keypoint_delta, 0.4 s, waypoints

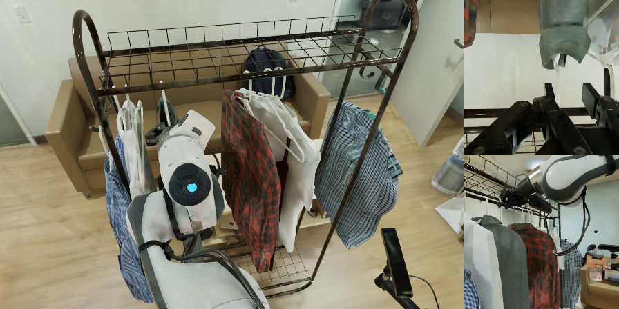R -162 488 622, -27 34 90, -96 0 -29, 36. Camera 1426, 0 69 72, 100 0 0

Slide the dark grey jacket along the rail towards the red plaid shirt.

R468507609501501499500500499
